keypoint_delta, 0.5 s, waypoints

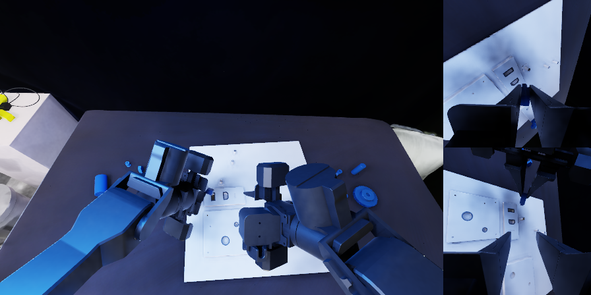R 54 403 122, -50 70 50, 1 -57 82, 35. L -50 453 169, 37 82 43, 30 -54 78, 8. Camera 548, -1 84 55, 100 1 0

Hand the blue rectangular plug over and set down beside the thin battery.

R500500500500498504500503496 L436518555449545439436523459
